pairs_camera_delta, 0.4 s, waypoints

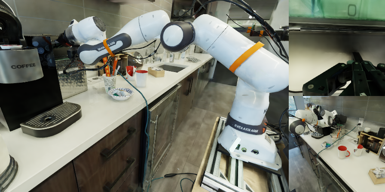R -511 -267 762, -90 17 40, -32 36 -88, 0. Camera 351, 5 -92 -40

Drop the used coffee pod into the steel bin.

position x=+72 y=-16 z=-29 rotation rx=-2.7 ry=+5.3 rz=-5.3 grip=+53
